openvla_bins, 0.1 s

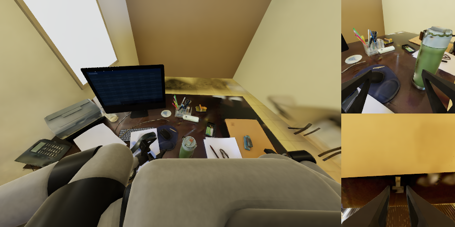R 598 363 592, -1 67 74, 99 8 -6, 30. L -60 175 532, 73 -40 55, 68 53 -51, 89. Base. Camera 683, 1 -70 -72

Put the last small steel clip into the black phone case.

128 128 128 128 128 128 22 128 128 128 128 128 128 255 128 128 128
